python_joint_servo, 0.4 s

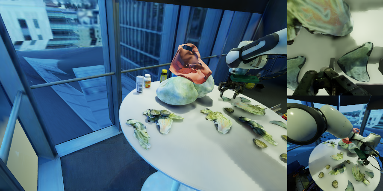R joints -16 65 -17 -62 19 122 8, 685 -342 21, 0 0 -100, 66 75 0, 76. Camera 312 557 444, 73 -48 -48, -53 -85 5
arm.servo_j([-0.278, 1.136, -0.298, -1.087, 0.333, 2.130, 0.137])
arm.gripper.move(0.076)

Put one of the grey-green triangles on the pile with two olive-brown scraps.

arm.servo_j([-0.285, 1.183, -0.297, -1.039, 0.328, 2.130, 0.130])
arm.gripper.move(0.075)
